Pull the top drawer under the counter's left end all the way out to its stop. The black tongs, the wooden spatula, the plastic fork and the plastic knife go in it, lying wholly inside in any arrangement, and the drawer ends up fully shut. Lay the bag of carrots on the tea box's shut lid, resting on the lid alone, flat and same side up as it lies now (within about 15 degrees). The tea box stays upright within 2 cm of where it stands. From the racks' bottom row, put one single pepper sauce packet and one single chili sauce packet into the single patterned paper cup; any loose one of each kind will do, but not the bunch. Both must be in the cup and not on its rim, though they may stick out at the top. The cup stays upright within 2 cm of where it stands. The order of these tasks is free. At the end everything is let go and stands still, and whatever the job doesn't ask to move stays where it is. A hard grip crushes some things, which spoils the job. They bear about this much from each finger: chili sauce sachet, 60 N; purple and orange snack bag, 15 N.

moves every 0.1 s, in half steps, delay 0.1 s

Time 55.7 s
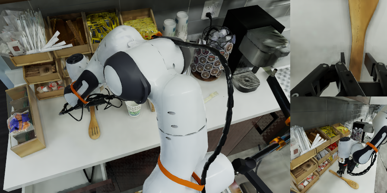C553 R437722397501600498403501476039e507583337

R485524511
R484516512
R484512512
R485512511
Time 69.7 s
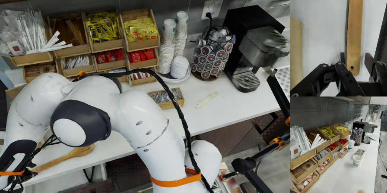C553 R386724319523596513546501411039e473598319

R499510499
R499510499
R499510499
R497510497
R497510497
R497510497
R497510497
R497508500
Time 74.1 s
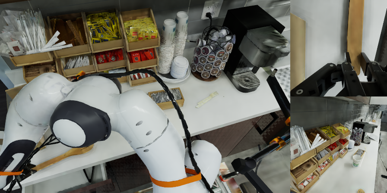C553 R385723320523596514547501412022e473598318

R510486488
R510494488
R510496488
R510496488
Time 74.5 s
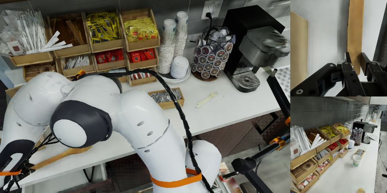C553 R385721320523596515547502412022e474597318

R510496490
R509496495
R507496499
R504498502
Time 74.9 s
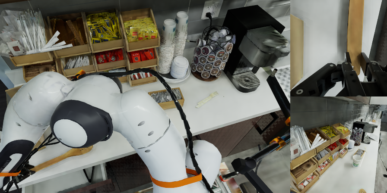C553 R386720318524596513547501411022e474596318

hold
hold
hold
hold
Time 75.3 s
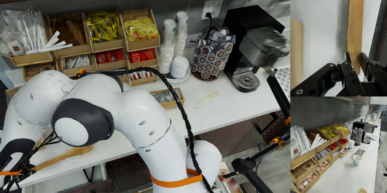C553 R386720318524596513546500411022e474596318

R497502500
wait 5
R497500473493508498490
R499498443487514495490
R499498414482518492490
R499498397481518491490
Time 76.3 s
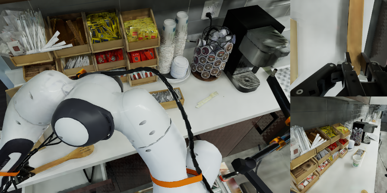C553 R386720314524597508544496410022e474596318

R501504387476516495490
R500510385472512502490
R495522392466498510490
R491532402463484518490
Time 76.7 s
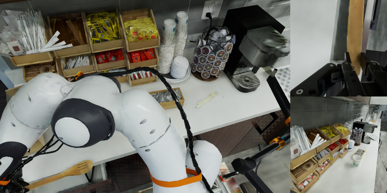C553 R386719297525597494540484410022e474596318

R488538426464470520490
R488540443467460520490
R487536463471454519490
R484532474475450518490
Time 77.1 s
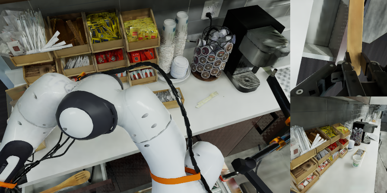C553 R386723286517597481555475420022e475598322

R481530488482448516490
R479530498487446515490
R477532508490446515490
R475534515492444515490
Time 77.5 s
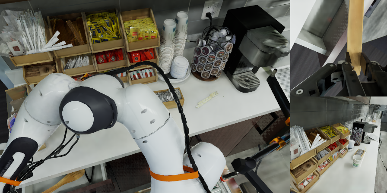C553 R386726284516596476573472438022e475601325

R475536523492444515490e485546519
R478538529492444515490
R482542536497444514490
R483544543501444513490
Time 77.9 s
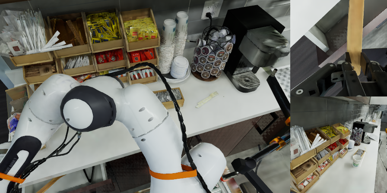C553 R385729286516596476589476462022e474604328

R487548548509444513490
R490550551515446513490
R495556551522448515490
R498560551526450517490
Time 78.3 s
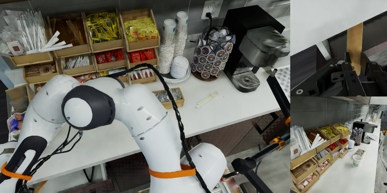C553 R386735293515598483598484491022e474607330

R506566544532454520490
R513570537536456521490
R519570532536460524490
R522564532536464524490
